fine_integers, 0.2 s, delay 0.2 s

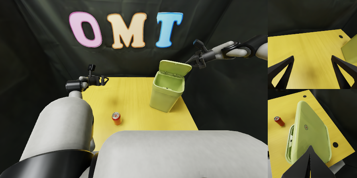R 541 -267 420, 32 68 -66, 91 -42 1, 0. L 577 293 277, 78 -43 -44, -37 -90 22, 88. Base. Camera 64 58 692, 70 0 -72, 0 -100 1
54104,-26701,41969,-21226,-13593,-9730,0,57653,29320,27685,23619,-3050,13755,8828,0,0,0

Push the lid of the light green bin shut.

50918,-24411,39303,-21779,-13566,-9414,0,57659,29339,27706,23626,-3050,13764,8872,-1,0,1
